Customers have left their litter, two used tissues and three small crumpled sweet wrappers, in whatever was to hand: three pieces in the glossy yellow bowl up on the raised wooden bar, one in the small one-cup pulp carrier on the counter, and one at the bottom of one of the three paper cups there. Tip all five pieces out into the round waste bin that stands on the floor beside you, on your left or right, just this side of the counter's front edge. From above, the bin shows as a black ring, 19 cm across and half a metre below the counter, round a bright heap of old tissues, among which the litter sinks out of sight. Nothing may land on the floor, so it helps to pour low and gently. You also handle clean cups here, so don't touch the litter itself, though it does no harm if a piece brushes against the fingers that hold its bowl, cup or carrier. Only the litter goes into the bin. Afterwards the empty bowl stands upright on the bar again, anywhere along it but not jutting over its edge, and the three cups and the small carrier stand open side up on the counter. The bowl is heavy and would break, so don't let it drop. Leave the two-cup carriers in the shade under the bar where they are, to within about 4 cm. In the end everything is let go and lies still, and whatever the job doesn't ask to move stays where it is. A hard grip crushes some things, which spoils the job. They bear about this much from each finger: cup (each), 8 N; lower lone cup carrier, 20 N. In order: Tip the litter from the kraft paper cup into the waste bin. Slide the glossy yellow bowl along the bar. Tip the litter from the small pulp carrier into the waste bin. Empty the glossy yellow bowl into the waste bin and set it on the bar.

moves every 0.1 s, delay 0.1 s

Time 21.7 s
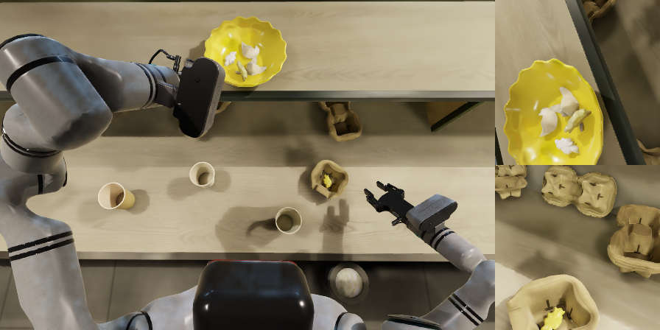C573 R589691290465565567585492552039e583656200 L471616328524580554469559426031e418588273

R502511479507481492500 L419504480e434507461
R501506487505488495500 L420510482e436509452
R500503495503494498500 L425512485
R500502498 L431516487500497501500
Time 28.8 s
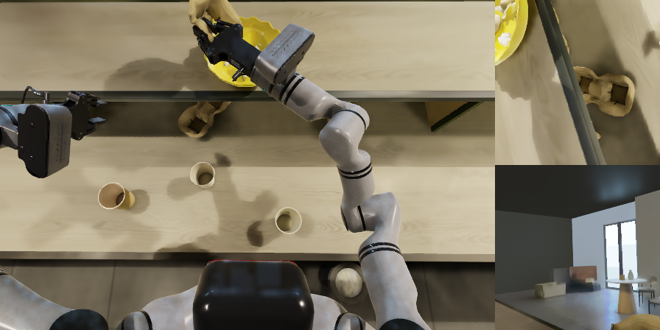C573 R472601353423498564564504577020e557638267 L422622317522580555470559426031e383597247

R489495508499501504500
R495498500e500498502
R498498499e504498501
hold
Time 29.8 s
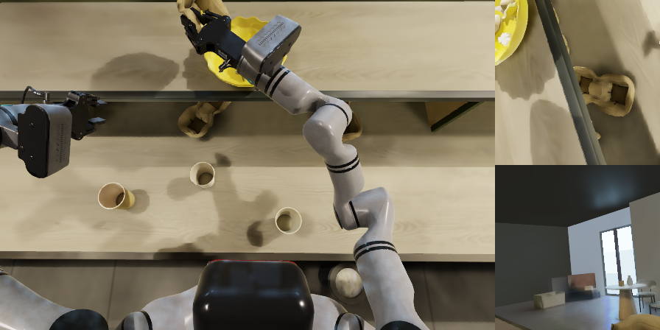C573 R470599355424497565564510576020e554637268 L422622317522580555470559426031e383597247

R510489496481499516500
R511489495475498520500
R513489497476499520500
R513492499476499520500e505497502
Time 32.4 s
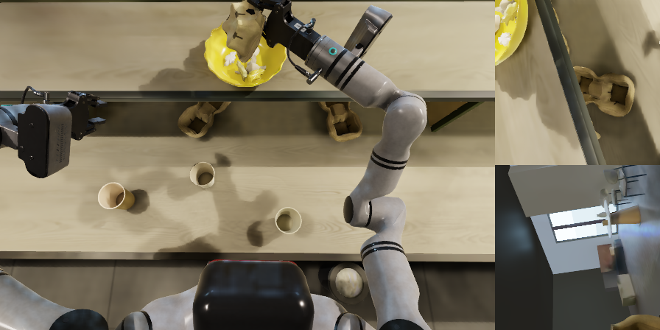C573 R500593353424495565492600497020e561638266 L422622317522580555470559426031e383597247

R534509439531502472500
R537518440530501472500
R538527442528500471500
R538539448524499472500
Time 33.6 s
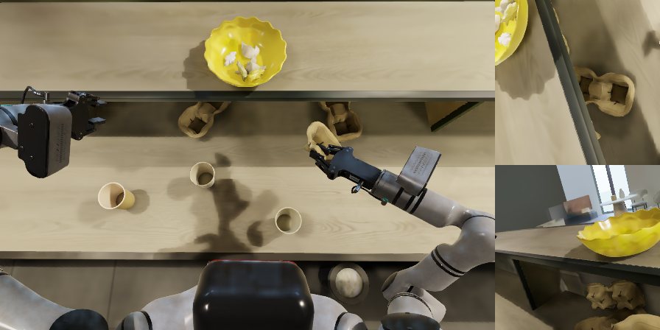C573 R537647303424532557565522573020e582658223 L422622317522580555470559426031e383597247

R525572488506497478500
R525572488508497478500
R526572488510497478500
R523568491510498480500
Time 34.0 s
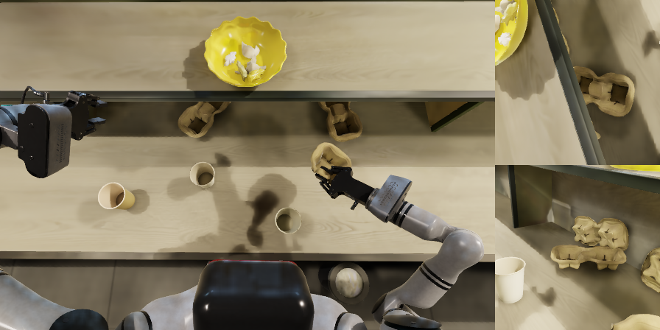C573 R547677298435549558561488578020e577661212 L422622317522580555470559426031e383597247

R520564493509499483500e482502469
R511551496505500491500e490499477
R508542497501502497500
R502526499
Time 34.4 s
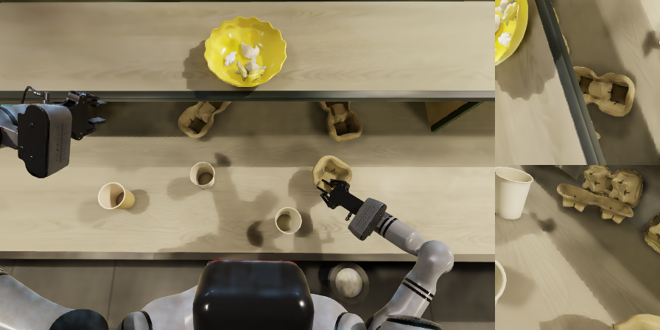C573 R554700296444555562553467578020e570662202 L422622317522580555470559426031e383597247

R500516499
R500507500e507497494
R500503500e508497494
R504502499
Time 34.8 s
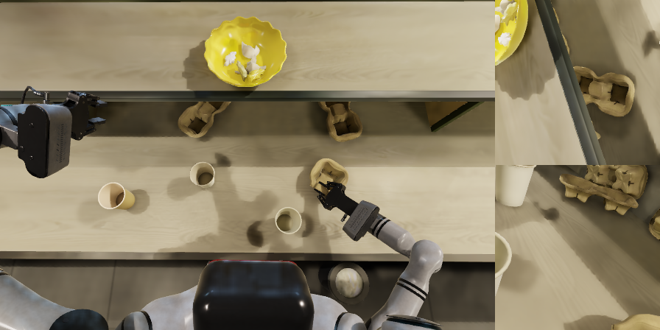C573 R553706296444555562554467577020e570662201 L422622317522580555470559426031e383597247

R502502499
hold
hold
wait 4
R500500500500500500519
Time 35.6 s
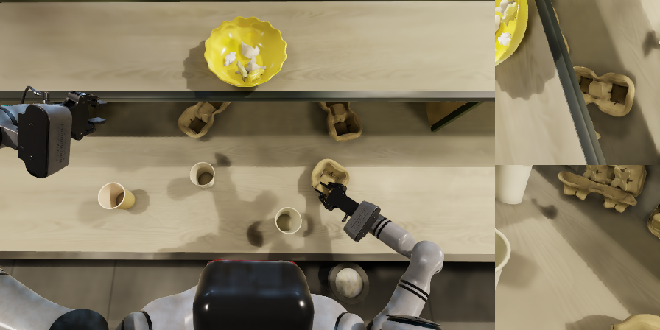C573 R554706295445555562554467577020e570662200 L422622317522580555470559426031e383597247

R500500500500500500519
R500500500500500500513
hold
hold
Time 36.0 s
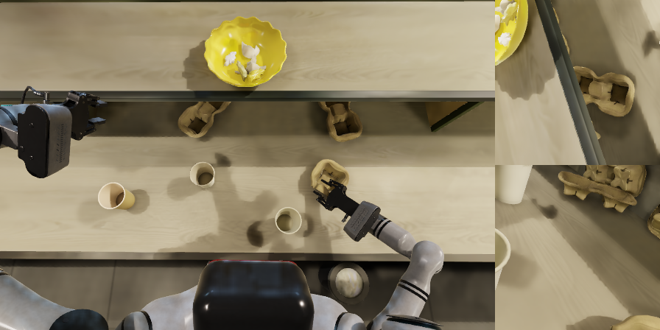C573 R554706295445555562554467577038e570662200 L422622317522580555470559426031e383597247

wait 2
R497487496
R495475493
R492459492498498498500
R491447492496496497500e534487500
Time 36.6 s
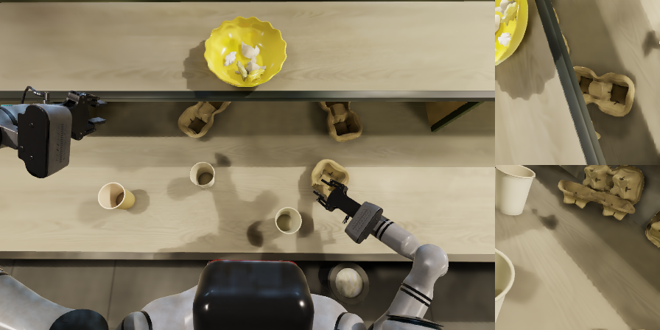C573 R552698294445556562555468577038e573660200 L422622317522580555470559426031e383597247

R489437499495493492500e553481522
R488432503494491488500
R483429511497492485500
R481431514498494483500
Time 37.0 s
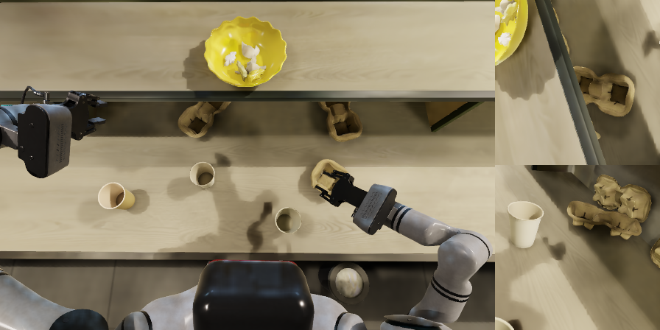C573 R547672293446566552548473583038e591650212 L422622317522580555470559426031e383597247

R478431519501496481500
R476431523503498480500
R472434528506499478500
R469437532508501478500
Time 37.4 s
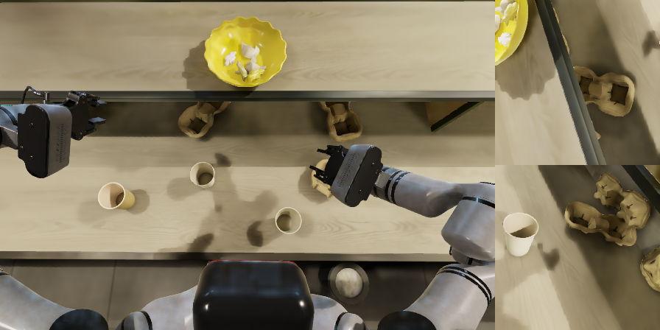C573 R537646301464580548539466586038e600620250 L422622317522580555470559426031e383597247

R462442538511503477500
R456447541513504476500e420416532
R455458537513502480500e424437515
R458467533513502484500
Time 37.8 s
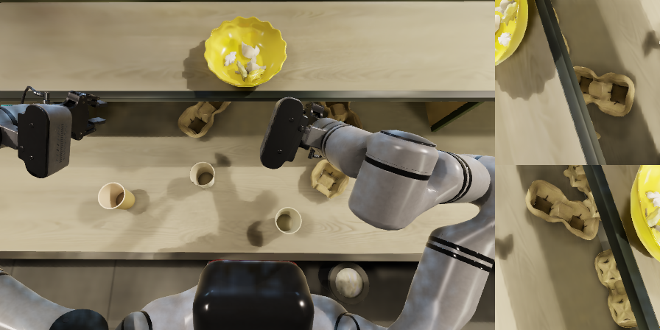C573 R524627317495581559529445578038e575586272 L422622317522580555470559426031e383597247

R469482522509501488500
R476490513506500492500
R489496507503500496500
R494498501e496493497
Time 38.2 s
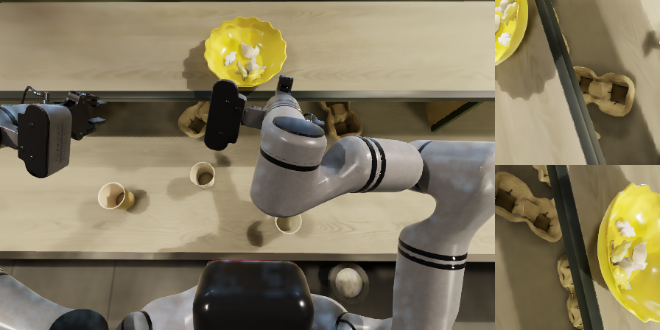C573 R514620326508574567521433571038e556577273 L422622317522580555470559426031e383597247

R499498500e500493497
R499497500
R499498499
R498499499
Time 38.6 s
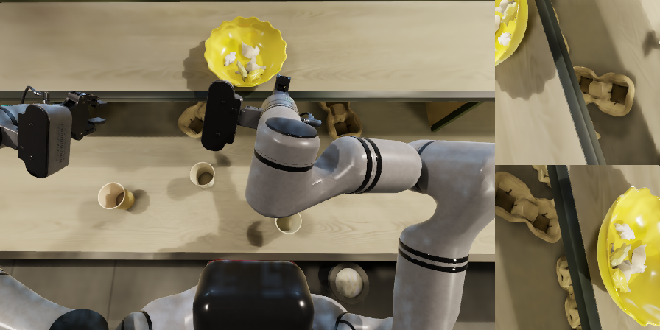C573 R513620326509573568520432571038e555575273 L422622317522580555470559426031e383597247

hold
hold
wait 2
R489502505498499499494
R478503509496498498494
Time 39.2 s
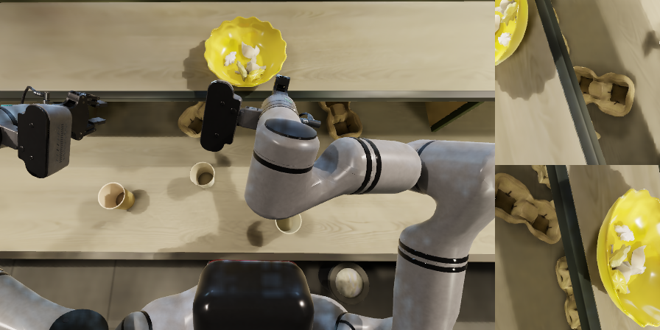C573 R512620326509573567520432571037e554575272 L422622317522580555470559426031e383597247

R462505514494496498500
R453507518493495497500
R460514519494495497500
R471520518496496498500
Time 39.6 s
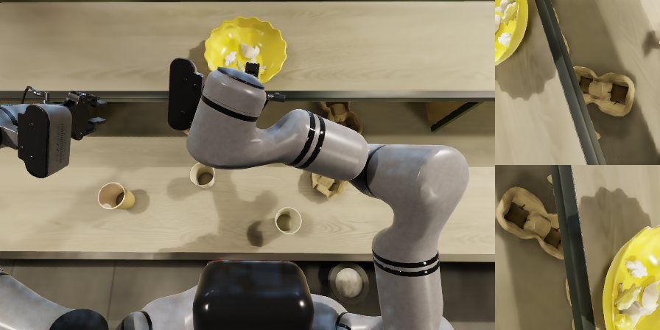C573 R498622333508579561513438578033e540576271 L422622317522580555470559426031e383597247

R487523516
R496522513
R502520511
R503518510
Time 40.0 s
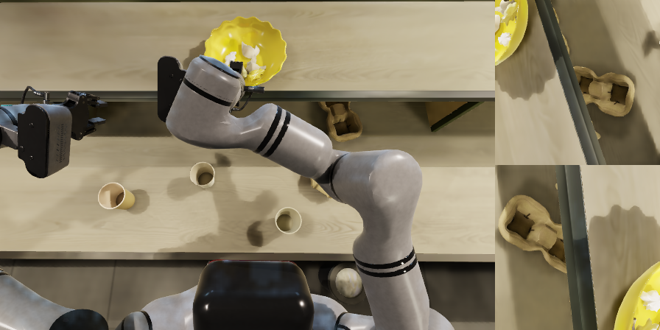C573 R493631340508580559510440579033e532580271 L422622317522580555470559426032e383597247

R502511506
R502505503
R501501501
hold
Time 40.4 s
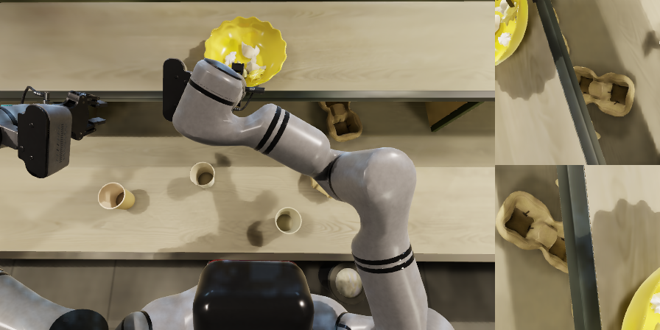C573 R493634341508580559510440580033e533582272 L422622317522580555470559426032e383597247

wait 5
R500500501500500500467
R500500500500500500467
R500500500500500500480
R500500500500500500494
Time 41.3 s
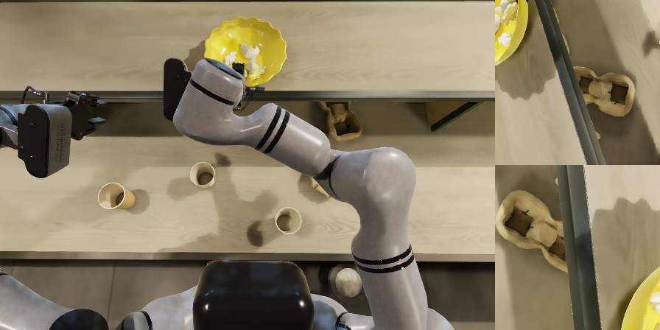C573 R493634341508580559510440580006e533582272 L422622317522580555470559426032e383597247

R500500500500500500494
R500500500500500500494
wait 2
R501487499
R502474498
R517464489499497501494
R532460480497493501494
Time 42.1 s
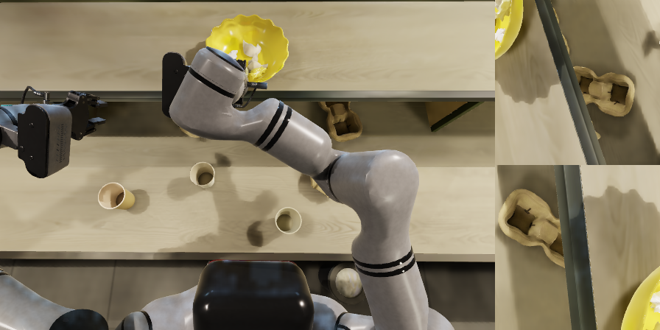C573 R495629339507581558509442581006e535579271 L422622317522580555470559426032e383597247

R551466475496492500494
R557472472496491500494
R559477470495490500494
R560478472495491501494
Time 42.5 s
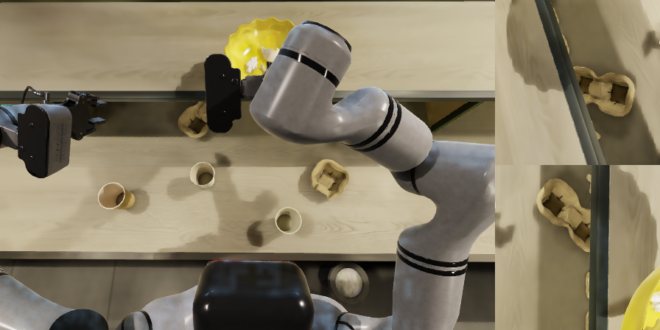C573 R512618326499586551495449586006e556573271 L422622317522580555470559426032e383597247

R560481472495491501494
R560483471496491501494
R561486471496490501494
R562489472496490501494
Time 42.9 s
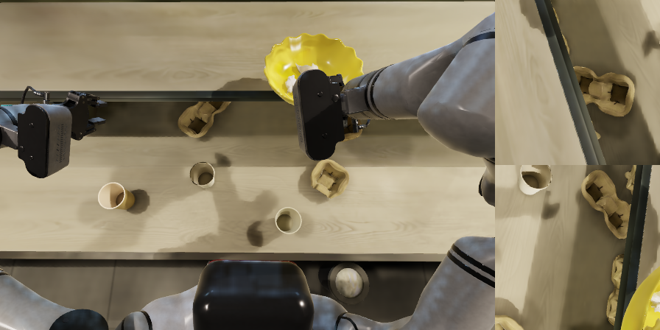C573 R536611313490590543480456588006e580571263 L422622317522580555470559426032e383597247

R563495473496490501494e550497457
R562498473496490501494e545497452
R562503475497492502494
R561510475497491502494
